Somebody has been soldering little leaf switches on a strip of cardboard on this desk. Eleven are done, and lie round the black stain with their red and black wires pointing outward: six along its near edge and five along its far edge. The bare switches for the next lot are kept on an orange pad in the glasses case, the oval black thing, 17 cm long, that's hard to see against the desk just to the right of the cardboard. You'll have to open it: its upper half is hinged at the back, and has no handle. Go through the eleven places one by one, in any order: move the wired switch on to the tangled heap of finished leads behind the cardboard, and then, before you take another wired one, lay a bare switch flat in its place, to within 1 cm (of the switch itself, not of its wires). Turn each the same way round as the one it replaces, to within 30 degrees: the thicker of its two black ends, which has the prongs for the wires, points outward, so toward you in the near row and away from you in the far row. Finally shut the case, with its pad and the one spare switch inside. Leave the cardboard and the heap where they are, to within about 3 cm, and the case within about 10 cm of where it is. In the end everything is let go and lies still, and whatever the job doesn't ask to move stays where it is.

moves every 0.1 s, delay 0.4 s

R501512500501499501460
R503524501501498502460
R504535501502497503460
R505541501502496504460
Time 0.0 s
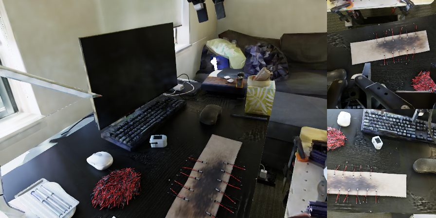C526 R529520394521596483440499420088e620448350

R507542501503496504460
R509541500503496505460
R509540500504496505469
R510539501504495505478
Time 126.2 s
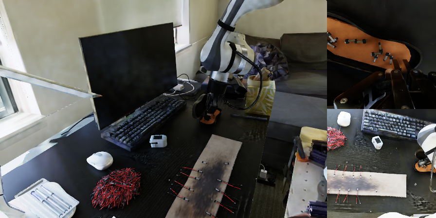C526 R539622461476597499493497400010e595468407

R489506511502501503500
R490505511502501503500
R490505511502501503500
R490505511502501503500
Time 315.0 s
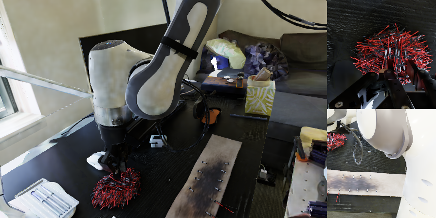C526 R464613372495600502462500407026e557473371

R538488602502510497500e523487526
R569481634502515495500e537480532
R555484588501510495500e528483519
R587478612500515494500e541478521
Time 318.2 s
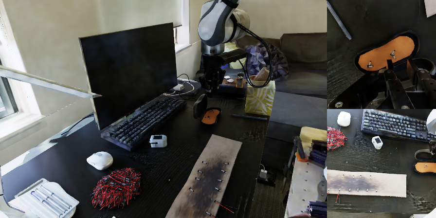C526 R546597467505600499423503437026e592458389

R499511501500502500487
R499521501500504500487
R498530501500505500490
R497538502501505500500
R496542504501505501500
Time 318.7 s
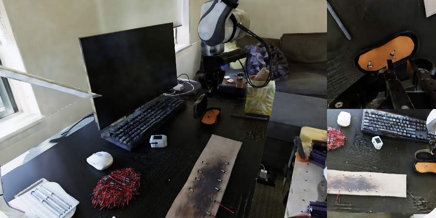C526 R546598466505600499422503437023e592458390

R495543505502505501500
R495541506502505501500
R495537507502505501500
R494530507501504501500
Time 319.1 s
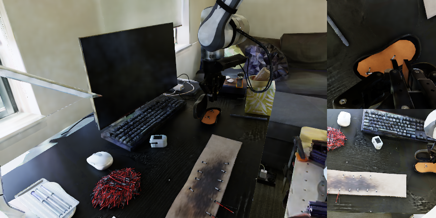C526 R546605465506600497419503441013e589460393

R494526508501502501500
R493522510
R493518510
R493517510
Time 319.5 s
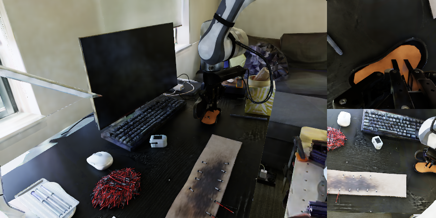C526 R547615464506600497416503446013e586464397

R493517510
R493514510
R493513510
R493512509
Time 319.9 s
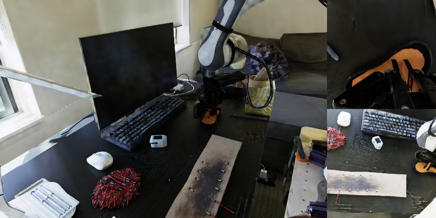C526 R547619464506600496416503446013e584467400

R493512509
R493512509
R493511509
R493511509
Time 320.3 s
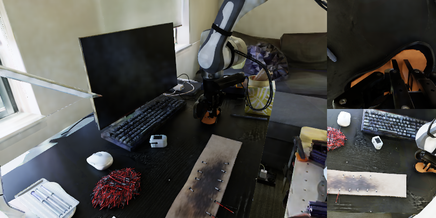C526 R547621464506600496416503446013e584468401

R493510509
R493509509
R493509509
R493509509
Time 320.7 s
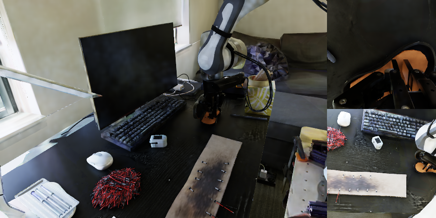C526 R547622464506600496416503446013e583468401

R495509507
R496507505
R498504502
R499501501
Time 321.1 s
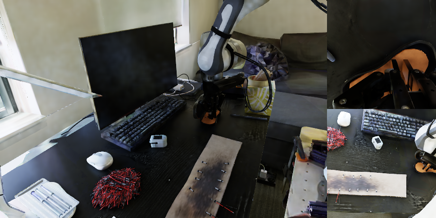C526 R546623465506600497416503446013e583469402

hold
hold
R499499501501500501487
R499499501501500501487
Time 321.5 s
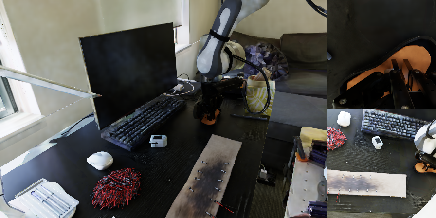C526 R545625466505600498416503446013e582471403

R499500500500500500490
R501500498
R501500498
R501500498
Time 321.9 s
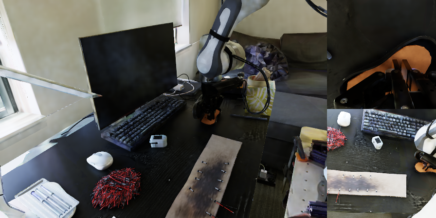C526 R545624467505600498416503446004e582471403

R503499497
R504498495
R504494494
R505490493
R505483493
R505475493
R504457494
R505442493
R505431494
R505426493
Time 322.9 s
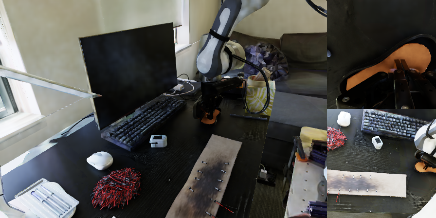C526 R544623467504600499416503446003e583469402

R506444491
R508465489
R509484488
R509496488
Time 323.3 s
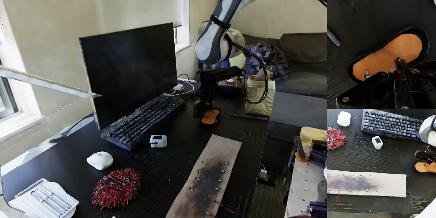C526 R543608469504600499415503447003e586464397

R508498489
R507497491
R506496493
R504495495
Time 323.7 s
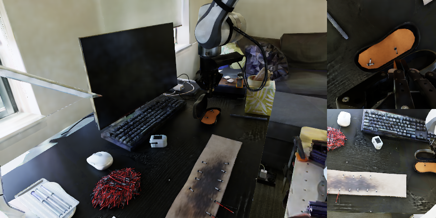C526 R543600469504600499415503447003e590460392

R503495497
R502496499
R501498500
hold
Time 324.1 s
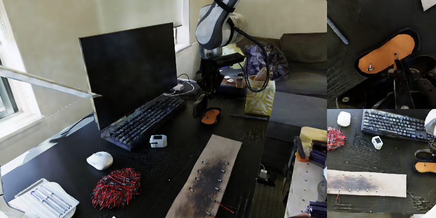C526 R545600467505600498415503447003e590459391

hold
R500502501
R500502501
R500502501
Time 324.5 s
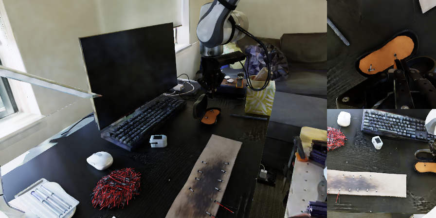C526 R545599466505600498415503447003e591458390

R499502501
R499501501
R499501501
R499501501
R494503497e498501500
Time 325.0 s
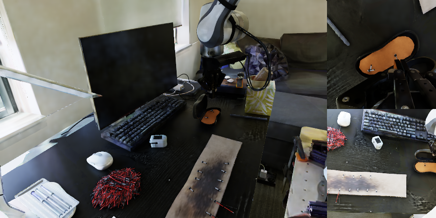C526 R545599466505600498416503446003e590458389

R481507484501498501497e493501497
R462512463501495501497e486501491
R442519437501492501497e479501485
R427524413502490502497e472501478
R422528391503488503497e469501471
R445521417502492503497e478501478
R452522407502492503497e479501474
R460522397502491503497e480501470
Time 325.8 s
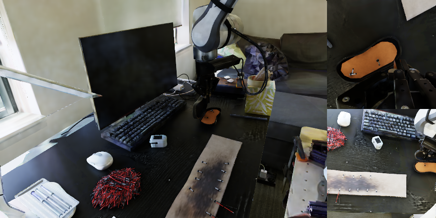C526 R532603451506600497421503439003e586458386

R464525377502489504497e479501462
R475519403502492503497e484501470
R484518399501491503497e486501468
R493517402501491504497e490501468
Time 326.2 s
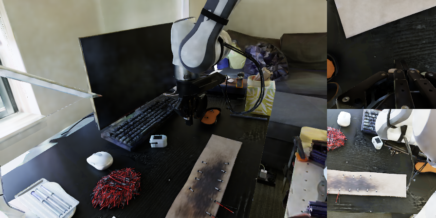C526 R515609421505600499430503429003e579459377

R500517399501491504497e491501466
R507516401500491504497e493501466
R511513418500493503497e496501471
R509508446500496503497e498500480
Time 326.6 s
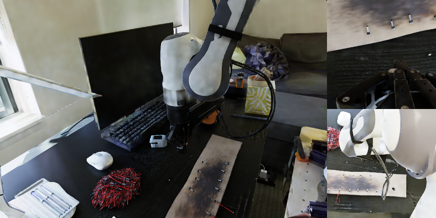C526 R509615388504600500440502420003e574459367

R504504473e499500490
R499501491500502503497
R497500499500503503497
R496500500500503503497
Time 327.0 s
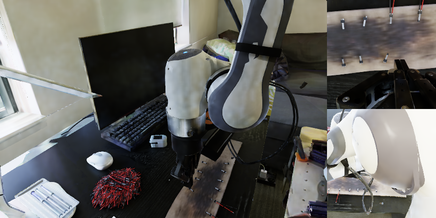C526 R512619360503600500450502414003e572459358

R497500500500503502497
R497500500500503502497
R498500500
hold
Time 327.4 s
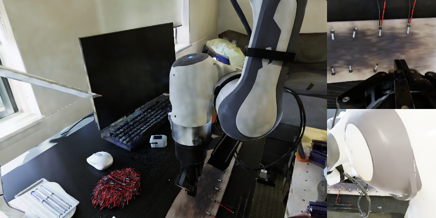C526 R513620358503600500450501413003e572459356

hold
hold
R500505499
R500509499
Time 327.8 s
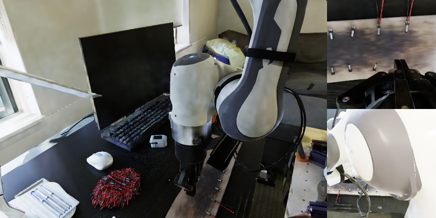C526 R512620358501600500448501414003e572459356

R500512499
R500515499
R499515499
R498515499
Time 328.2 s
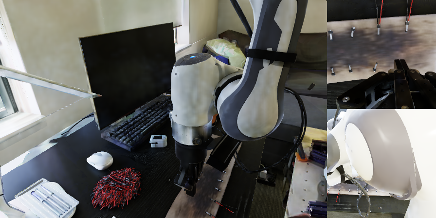C526 R512620358500600500448500415003e572459356

R497512499
R496509499
R495507499
R494505499
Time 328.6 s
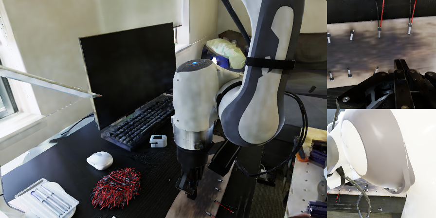C526 R513624358501600500448500415003e569461356

R493504499
R493503499
R493502499
R494502499
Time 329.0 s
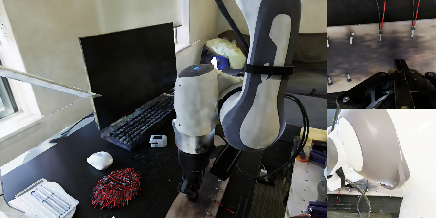C526 R514626358501600500448500415003e567462357

R494502499
R495502499
R497502499500499500514
R499502499500499499514
R500501499500499499513
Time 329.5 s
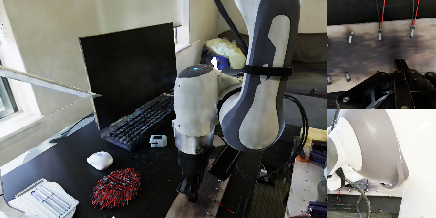C526 R513626358500600500448500415003e567463356

hold
hold
R502499500
R502499500
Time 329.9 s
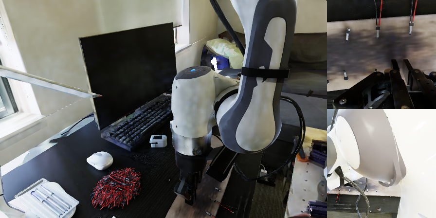C526 R512627358500600500448500415017e566463356

R502499500
R502499500
R501498500
R501498500
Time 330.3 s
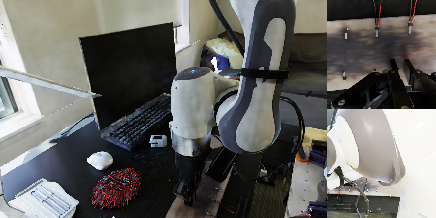C526 R511627358500600500448500414017e566463356

hold
hold
R500494500
R500489500
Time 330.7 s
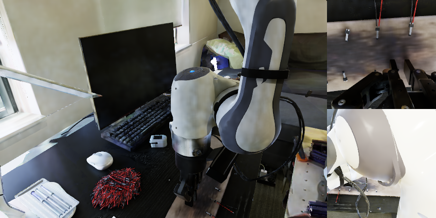C526 R512627358501600500448501414017e566463356

R501483502
R502478504
R509475512500501501500
R516474520500502501500
R523473526
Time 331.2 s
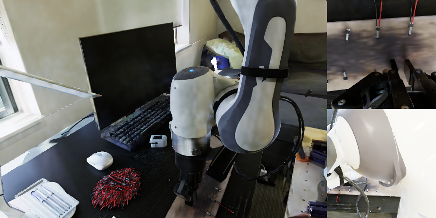C526 R512626358501600500448501414017e567462357

R527473529500502501500
R523479521
R517486511
R512492504
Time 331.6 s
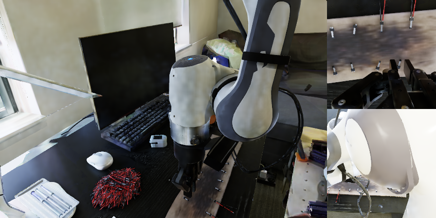C526 R512620362501600500446501416017e572459358

R509496500
R507497500
R506498500
R505497501
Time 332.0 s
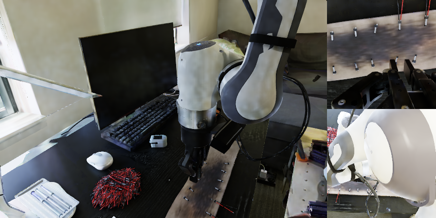C526 R516615367501600500443501418017e579456360

R503498501
R501498501
hold
hold
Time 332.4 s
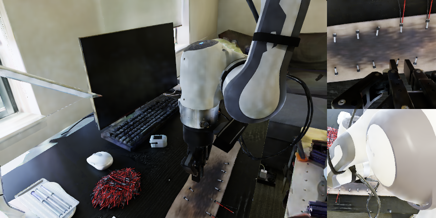C526 R518615367501600500445501417017e580455360

R498501499
R498501499
R498501500
R498501500
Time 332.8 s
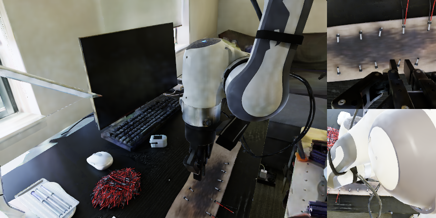C526 R518614368501600500445501416017e581455360

R498501500
R498501500
R498501500
R507505492500499500500
